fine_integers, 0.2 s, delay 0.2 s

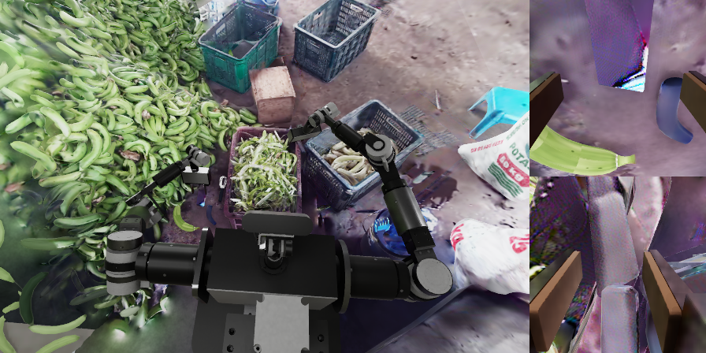R 730 -108 306, 35 12 -93, 34 -94 0, 32. L 511 402 82, -26 0 -97, 0 -100 0, 64. Camera -198 18 1527, 50 2 -87, 6 -100 1
72951,-10815,30634,-29795,-5225,-5789,3211,51108,40155,8224,31116,-24,-4129,6413

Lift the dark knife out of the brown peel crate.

72908,-10765,30291,-29710,-5195,-5915,3137,51105,40153,8219,31117,-55,-4136,6408
